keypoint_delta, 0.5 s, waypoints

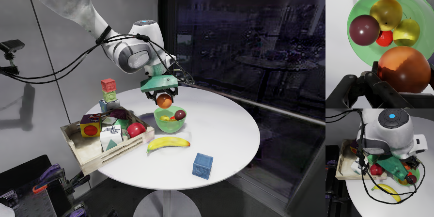R 6 327 671, 19 94 27, -98 18 6, 66. Camera 457, 0 47 88, 100 1 0

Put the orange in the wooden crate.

R311486431457522440499499475
